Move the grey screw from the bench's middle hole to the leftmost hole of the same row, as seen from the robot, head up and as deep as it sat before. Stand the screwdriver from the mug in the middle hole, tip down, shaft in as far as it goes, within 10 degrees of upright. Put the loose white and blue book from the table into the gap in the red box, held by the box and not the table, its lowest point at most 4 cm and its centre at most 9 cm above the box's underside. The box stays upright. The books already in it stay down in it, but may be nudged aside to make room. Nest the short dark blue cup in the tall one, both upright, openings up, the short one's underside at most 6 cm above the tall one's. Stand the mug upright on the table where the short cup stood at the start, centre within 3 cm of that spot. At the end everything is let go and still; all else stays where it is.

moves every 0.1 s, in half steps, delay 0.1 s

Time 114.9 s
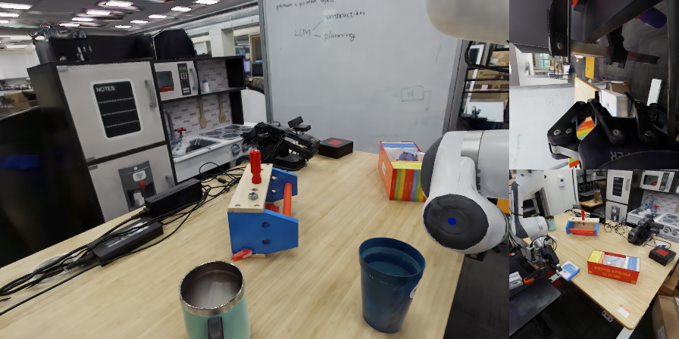C522 R618591375568542560475590466048e583445343

R502472488510504491460
R501478490506506494461
R501484490506506496464
R503484491504506495471
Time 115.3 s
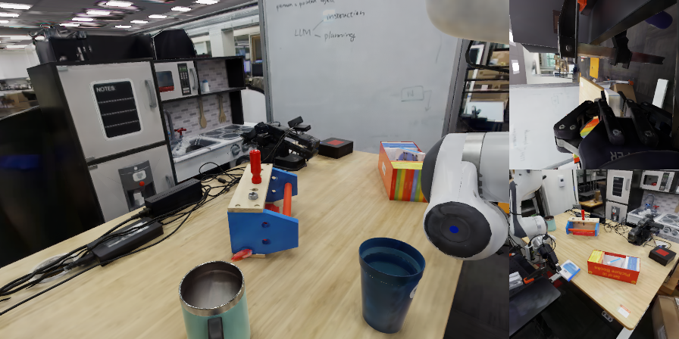C522 R618589375569539561477592468021e582444342

R503484491504506495479
R503484491504506495479
R501488490504504495479
R498492493
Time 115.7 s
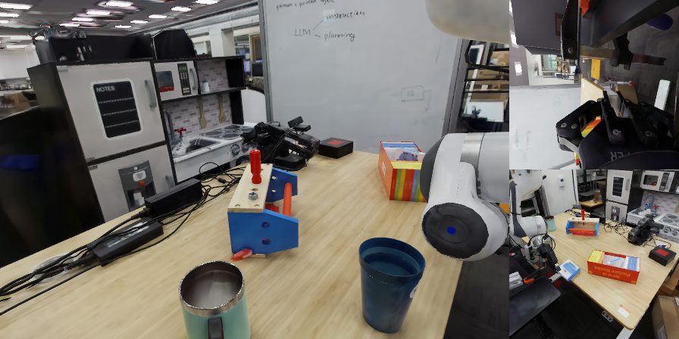C522 R619588374570537561477593470021e582444342

R499496496
hold
hold
hold
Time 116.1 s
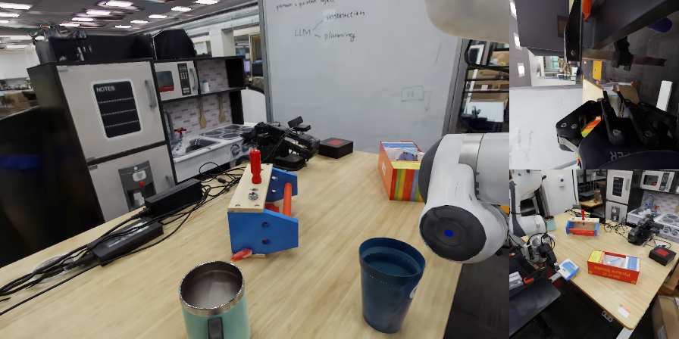C522 R618587373571536561478593471021e583444342

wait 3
R490482509490502505490
R481460517482504511490
R470438526471506517490
R467418527464510524490
R468404525461510527490
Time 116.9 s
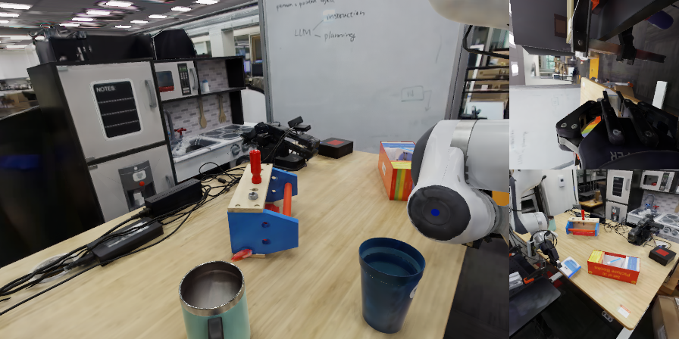C522 R614583377571544556474589463021e588436343

R471398522460510529490
R474398521460508529490
R476400519460508529490
R481404523462508529490
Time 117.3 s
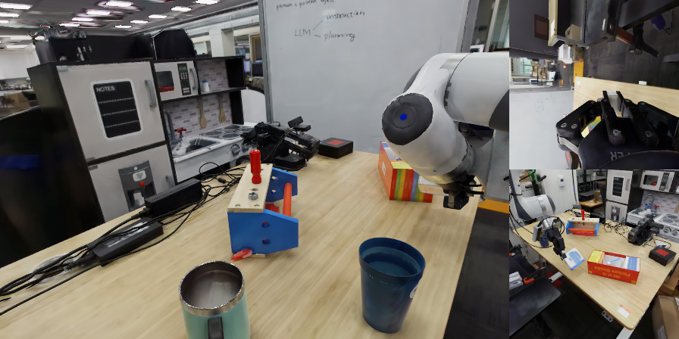C522 R609570383568560541462577449021e604419342

R484408528464510530490
R490414535466510531490
R493418540469512529490
R498426548471512530490
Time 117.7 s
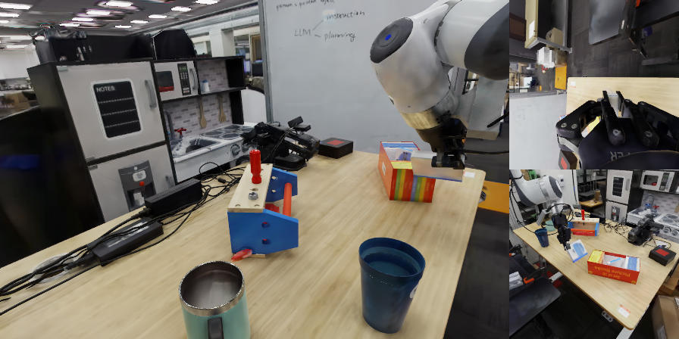C522 R606558389563574524449562440021e617408338

R499432557471512528490
R498444571478512533490
R500454585487512538490
R506468593495512545490
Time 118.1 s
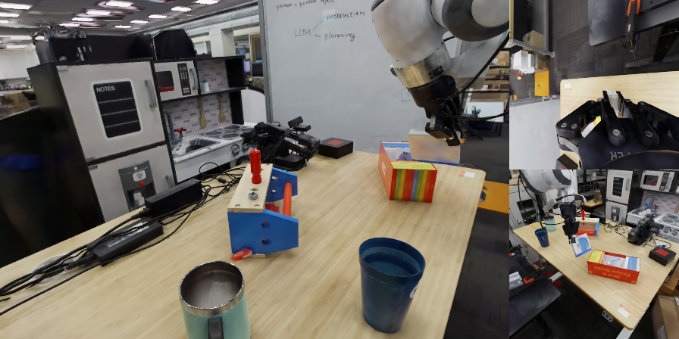C522 R607549398553585508437545437021e627404335

R511478597501514547490
R515486598504514548490
R516490601506514549490
R516492601504514548490
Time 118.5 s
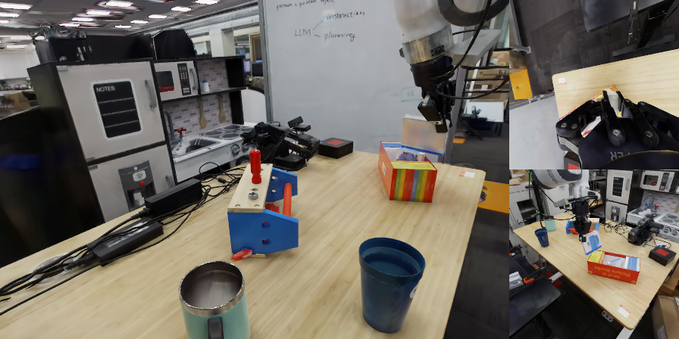C522 R609547411532595503423528443021e633403336

R515494598506514544490
R509496577506510532490
R507502570505508527490
R502508562504508525490
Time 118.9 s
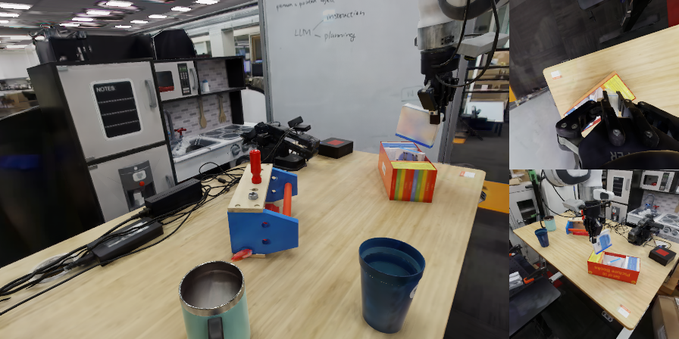C522 R612545422513599502415513449021e636403339

R500512561502508524490
R502510556504506520490
R501516547504504514490
R499522538506502508490
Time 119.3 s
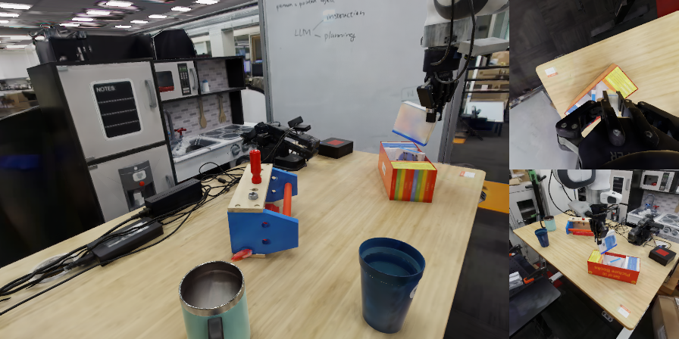C522 R613546427503600501412503453021e637404342

R496524530504500506490
R495524528505500504490
R496524528505500504490
R498522529505500504490
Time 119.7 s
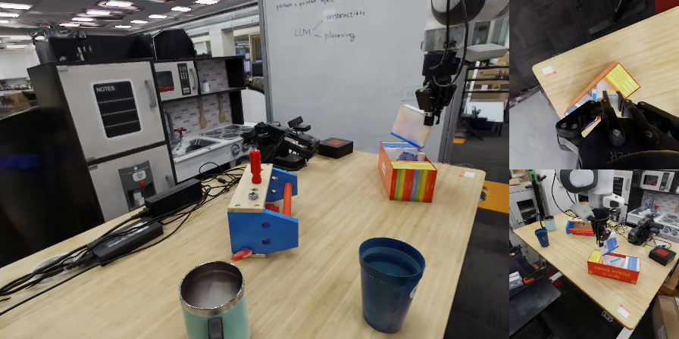C522 R612549428502600500412502453021e637406345

R499518527505500504490
R500512525505500504490
R498508523505500504490
R498504523506500502490
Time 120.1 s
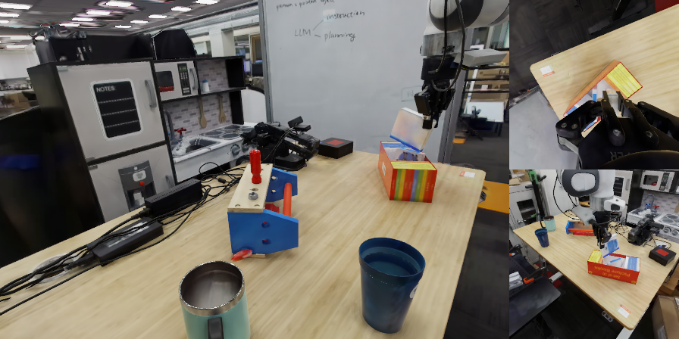C522 R612551429501600500411501454021e637407347

R499502521506500502490
R499502521506500502490
R500502517
R500504511
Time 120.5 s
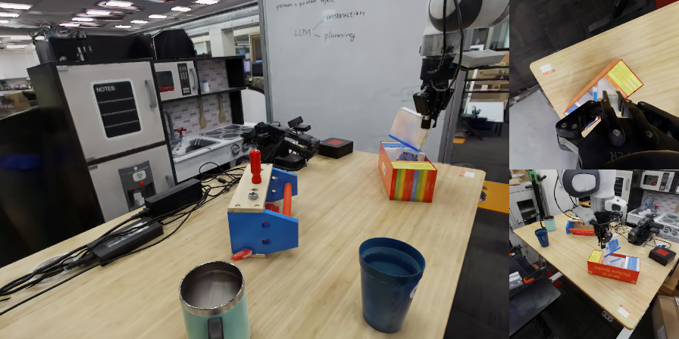C522 R612551431500600502411501454021e637407347

R500502506
hold
hold
hold
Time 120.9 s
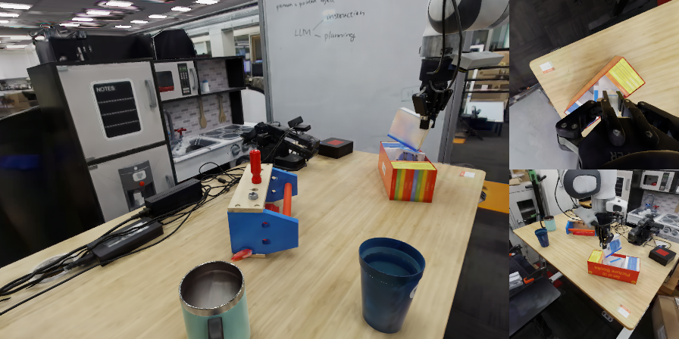C522 R612552432500600502411501454021e637408348

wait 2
R504508499502500501490
R506518502504500501490
R505528504
R503536503499502497490
R501538503494502494490
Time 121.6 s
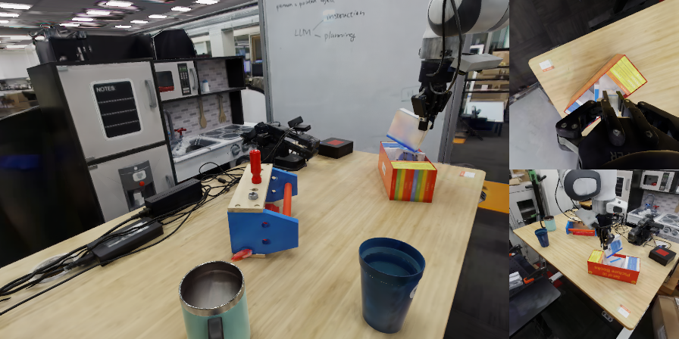C522 R612554433499600504411501454021e637409350

R500536506490502492490
R499526508487502489490
R502518507483502488490
R505512504476502483490
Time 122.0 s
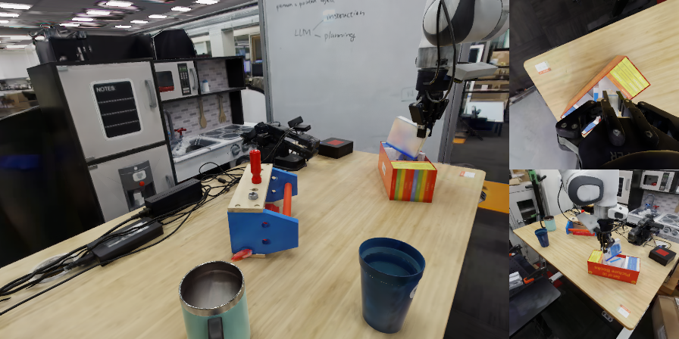C522 R612559433501600498412500453021e636412354

R507508505471502479490
R509514505472502477490
R508524507474502478490
R506534513478504479490
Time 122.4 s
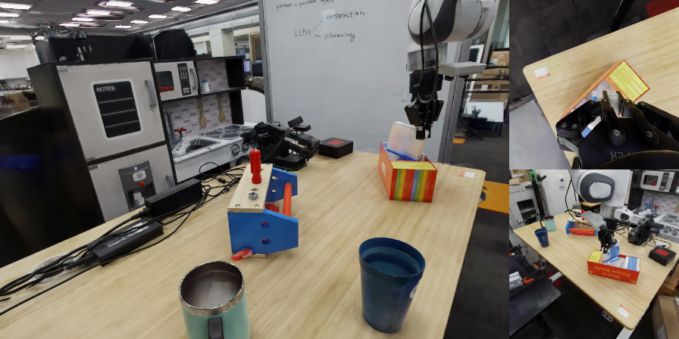C522 R611560433507599485412499453021e634416358

R505542517479504480490
R505546517483504481490
R505544515487502483490
R506534513491502484490
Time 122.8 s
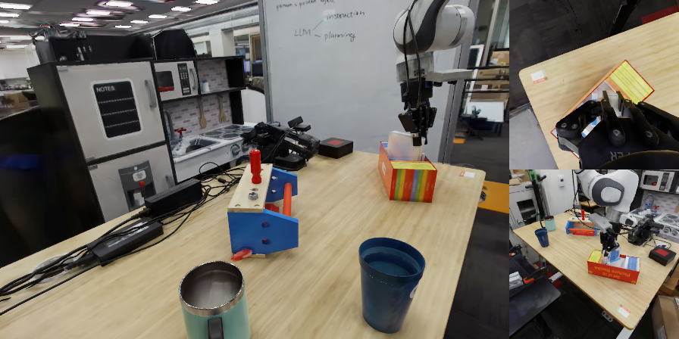C522 R611566434511597477412499453021e632423364

R509526505496502488490
R510518501499502491490
R512514496501502492490
R512512496503502492490
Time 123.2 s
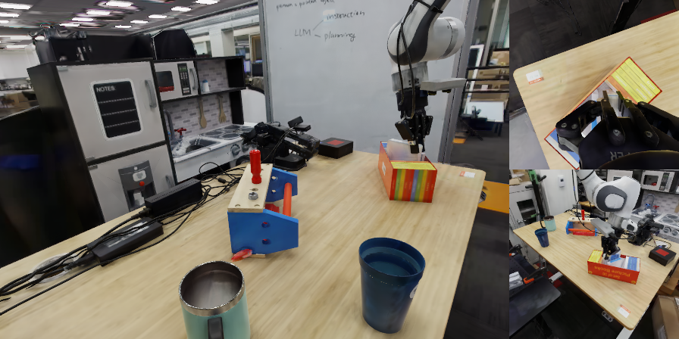C522 R611570434512596474412499453021e631427367

R512514496504500495490
R513516494504500495490
R513512492504500495490
R513506492504500495490
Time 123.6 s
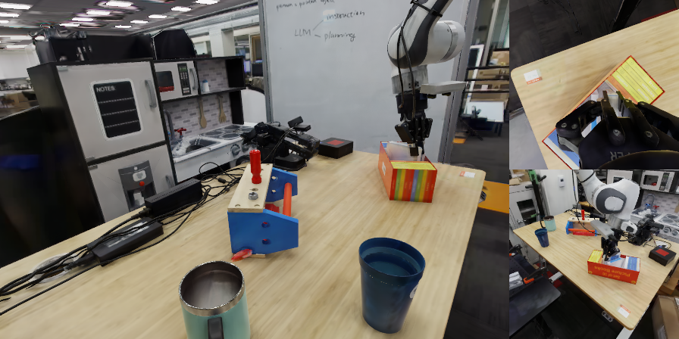C522 R610572435512596475412499453021e631427368

R515502493502500494490
R515498493502500494490
R515498493502500494490
R513498492502500494490
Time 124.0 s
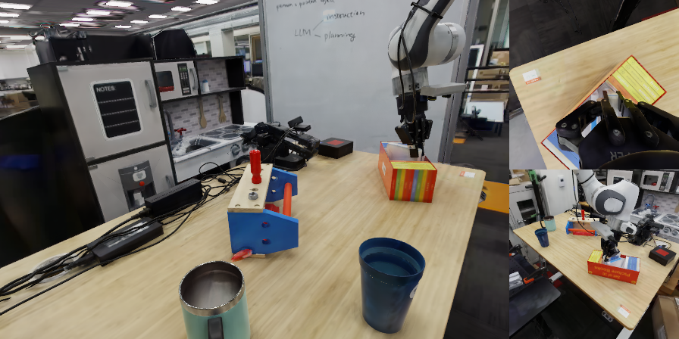C522 R611573435512596476412499453021e630428368

R513498494502500494490
R506496494
R506496494
R506494494
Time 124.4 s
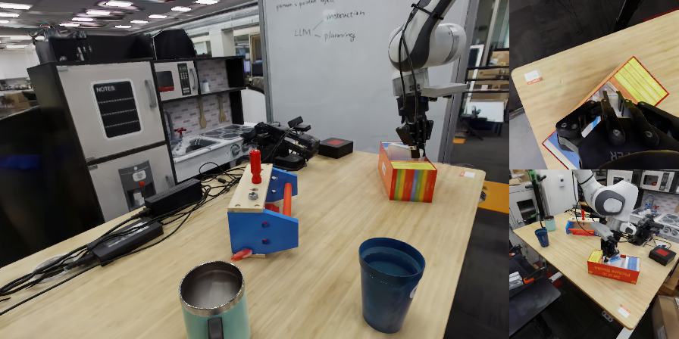C522 R611573434513596476412500452021e630427368

R506494496
R505494498
R502496501
hold
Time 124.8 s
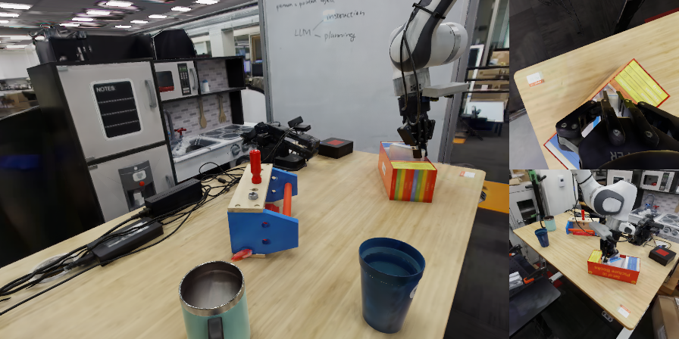C522 R613573433514596476412502453021e630427367

hold
R497500501
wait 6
R497500501500500500514
R497500501500500500511
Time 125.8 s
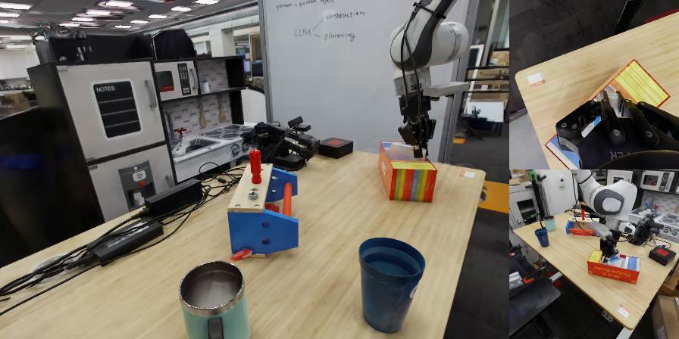C522 R613573433514596476412502453021e630427367

R497500501500500500511
hold
hold
hold
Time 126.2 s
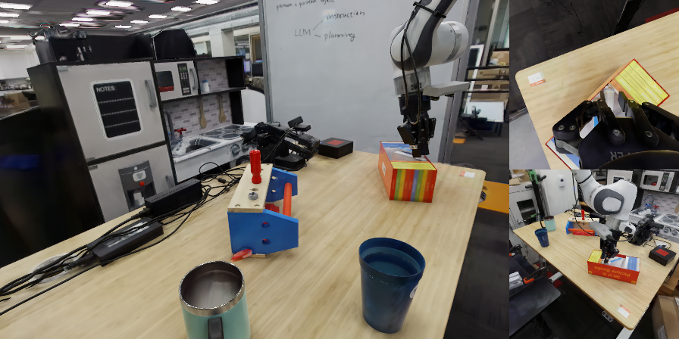C522 R613572434514596477412502453032e630426367

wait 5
R497484501
R499464502
R494444513505500504500
R489428519510500508500
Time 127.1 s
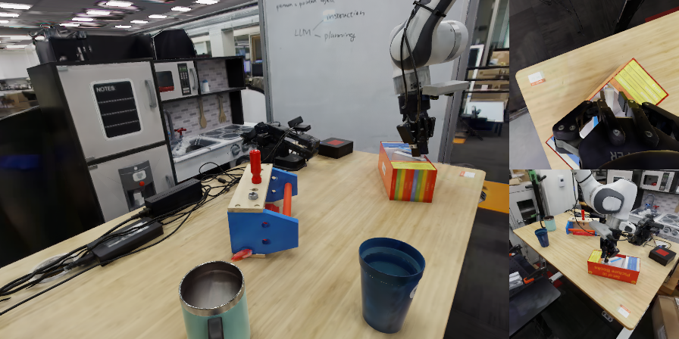C522 R612570435514597478412502453032e630425366

R481424529519498513500
R477428534526498517500
R474436538530496523500
R474442538532496524500
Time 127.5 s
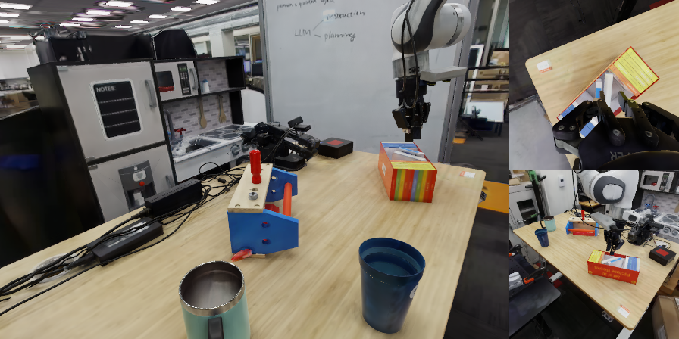C522 R608560443509599491412503453032e631420362

R483460519522496521500
R492476504512496515500
R499488491503498510500
R500494489500498506500
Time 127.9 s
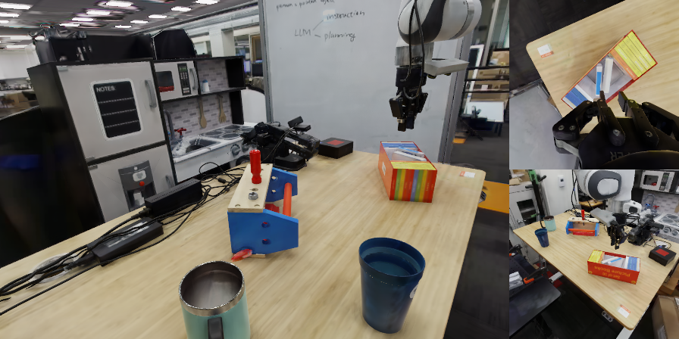C522 R606556446503600500412503452032e633417359

R499496491500498506500
R499496491500498506500
R501496492500498506500
R502496494
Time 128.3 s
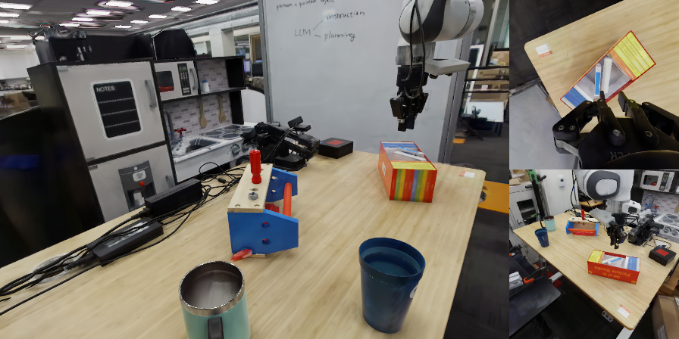C522 R606556446501600500413501451032e633416358

R501496496
hold
hold
hold
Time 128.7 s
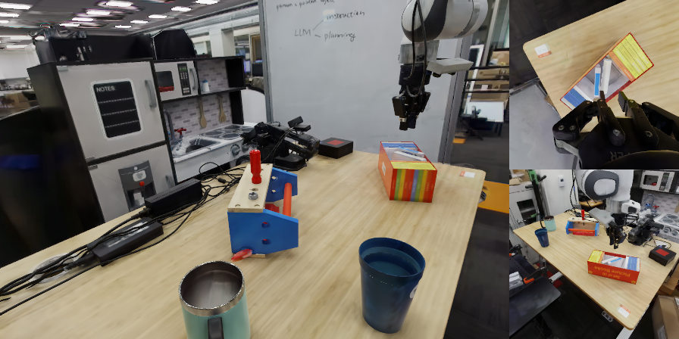C522 R606555445500600500413500451032e634416358

hold
hold
hold
hold
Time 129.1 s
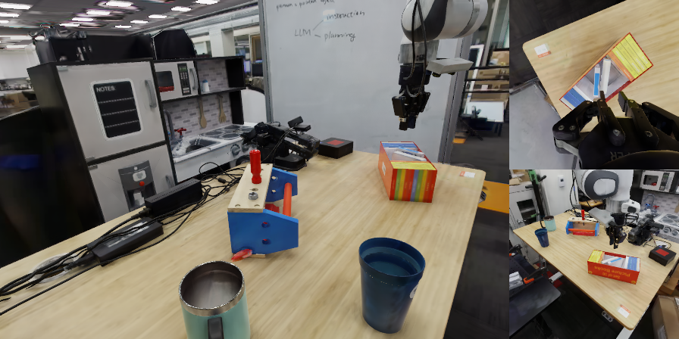C522 R606555445500600500413500451032e634416358

hold
hold
hold
hold
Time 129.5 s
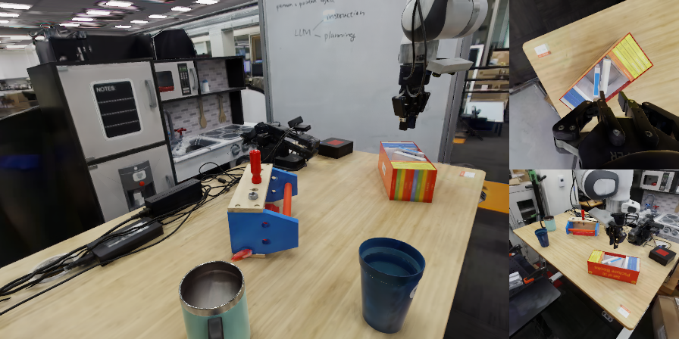C522 R606555445500600500413500451032e634416358

hold
hold
hold
hold
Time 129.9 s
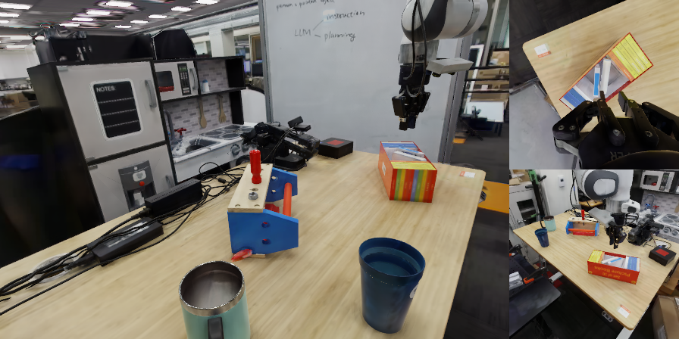C522 R606555445500600500413500451032e634416358

done
